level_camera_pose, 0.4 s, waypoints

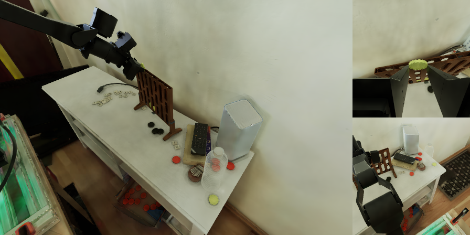R -144 316 622, 63 64 45, 51 11 -85, 29. Camera 586, 0 69 73, 100 0 0
R464579405563564545551511415029

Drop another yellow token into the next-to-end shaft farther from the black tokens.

R460579413562562549562500422026
